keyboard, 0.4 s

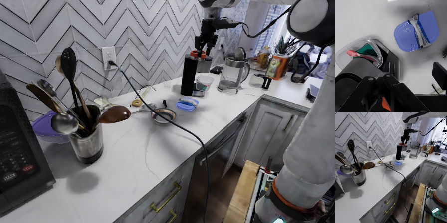R 204 173 896, 2 99 11, -81 8 -58, 59. Camera 476, 4 52 86, 100 -7 0

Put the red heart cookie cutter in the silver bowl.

> d24 r24 w71 i6 e7 j5 x13
